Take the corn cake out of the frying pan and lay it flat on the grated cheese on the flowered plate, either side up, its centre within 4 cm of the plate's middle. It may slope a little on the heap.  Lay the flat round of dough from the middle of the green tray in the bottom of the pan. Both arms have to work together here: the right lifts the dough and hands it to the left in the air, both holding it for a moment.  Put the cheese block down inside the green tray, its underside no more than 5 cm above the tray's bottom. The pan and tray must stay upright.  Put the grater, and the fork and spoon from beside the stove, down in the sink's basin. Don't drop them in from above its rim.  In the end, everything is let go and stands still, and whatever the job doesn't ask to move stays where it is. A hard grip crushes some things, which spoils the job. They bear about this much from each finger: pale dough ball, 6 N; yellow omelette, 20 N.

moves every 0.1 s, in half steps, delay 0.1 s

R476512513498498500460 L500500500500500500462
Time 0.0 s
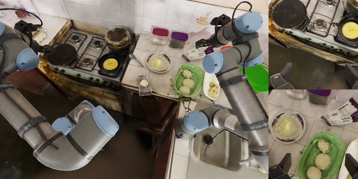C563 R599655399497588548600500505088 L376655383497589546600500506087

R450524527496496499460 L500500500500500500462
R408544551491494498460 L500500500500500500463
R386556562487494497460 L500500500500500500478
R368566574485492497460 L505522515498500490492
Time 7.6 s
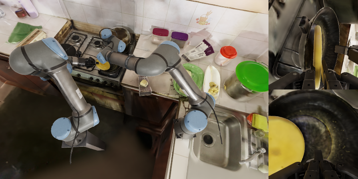C563 R448755456499600505595500533000 L418755444582550528547413516012

R502494502
R502496502
R500494502
R500496502
R502496502
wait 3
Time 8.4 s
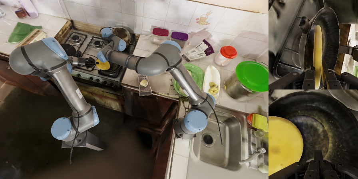C563 R448754456498600505595500533000 L418755444582550528547413516012

hold
R511476504500500500540 L498480498
R522450508500500500540 L496460499
R546406513500500500540 L506424499
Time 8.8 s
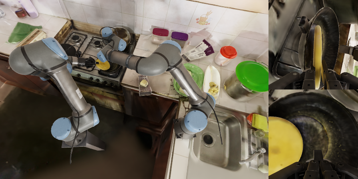C563 R450751457498600505595500533014 L418752444582550528547413517012

R559380517500500500540 L521404502
R582368510500502500540 L549394502
R594374501500502500540 L572400504500500498500
R616398480500504500535 L605432503499498496500
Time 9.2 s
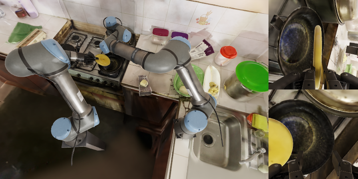C563 R463729459498600505595500532064 L425736445582550528547413517012

R628418468500504498522 L623458503499498494500
R641450449498506498509 L637482502499496494500
R641468442498506500500 L637486502497498495500
R644486434498508500500 L639490502497496495500
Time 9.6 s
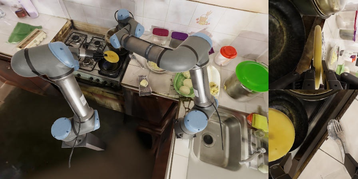C563 R487718451499600504596500529086 L447729446583547530544412518012

R643490432500508500500 L639490502496498493500
R643494430500508500500 L639488502498496492500
R643494430498506500500 L639488502499498494500
R643494430498506500500 L639488502499496494500
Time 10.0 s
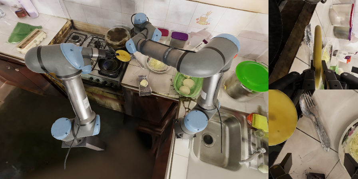C563 R512717438499600503597500524085 L472727446584544531539410520012

R643494432498508498500 L638490504497496495500
R643494432500508498500 L637490502497496495500
R643494432498508500500 L638488504497498495500
R643494430498506500500 L637488502499498494500
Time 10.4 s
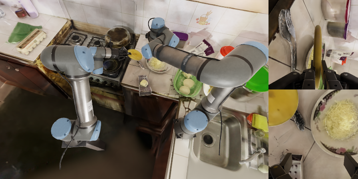C563 R538716426500600502598500520085 L497725446585542532536409522012

R643494430498508500500 L638490504499496494500
R643494430500508498500 L637490502499496494500
R645496431500508498500 L638490504499496494500
R645496429498506498500 L629502502
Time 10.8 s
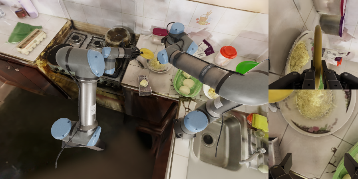C563 R564714413500600502599500515085 L522723447586538534532408524012

R643496430498506500500 L621512504499498496500
R637508433498506500500 L598524502
R632522438498506500500 L582528502
R618546447 L543522499
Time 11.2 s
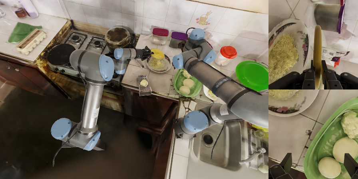C563 R589716401500600500599500511085 L541726448586537534530408524012

R607562455500504500500 L520510500
R587582468
R578590474
R558584482
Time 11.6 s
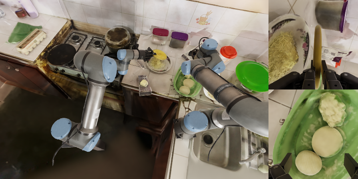C563 R605726395500600501600500510085 L543727448586537534530408524012

R546572484
R523540491
R511518496
hold
